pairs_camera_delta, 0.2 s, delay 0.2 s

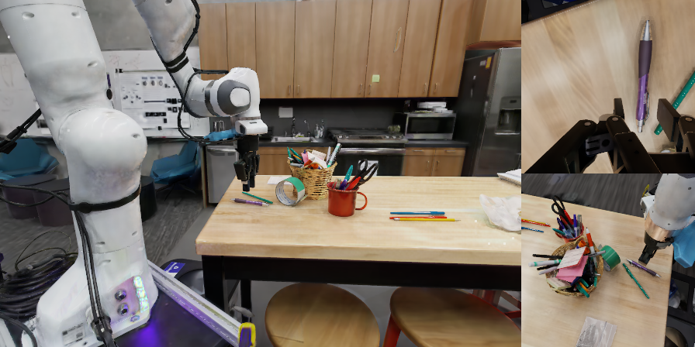R -37 40 830, 3 97 25, 38 -24 89, 38. Camera 323, -1 -96 -26

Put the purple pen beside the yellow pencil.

position x=-3 y=-1 z=+14 rotation rx=+1.0 ry=+0.6 rz=+1.2 grip=-1
